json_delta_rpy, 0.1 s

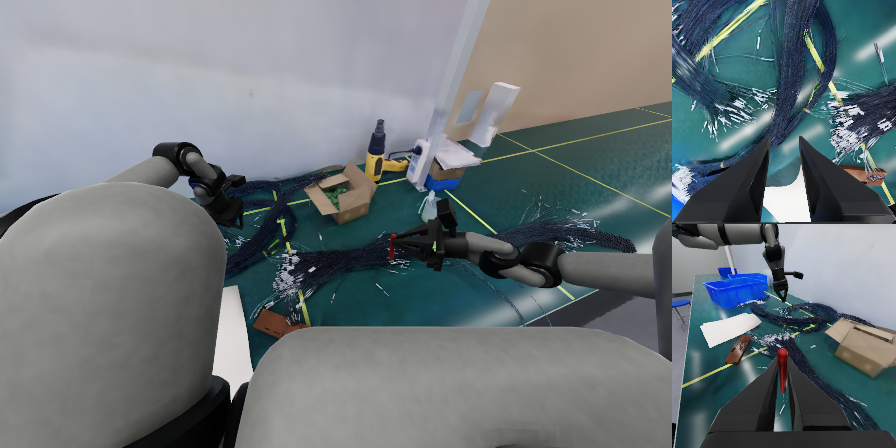R 372 -80 216, 26 94 -21, 97 -26 1, 11. L 491 350 146, 20 -4 -98, -22 -97 0, 34. Base. Camera 63 58 592, 69 0 -72, 0 -100 0

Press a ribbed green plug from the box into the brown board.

{"right": {"grip": 0.00}, "left": {"grip": 0.40}, "base": {"forward": 3.8, "left": -3.5, "turn_left": -0.2}}
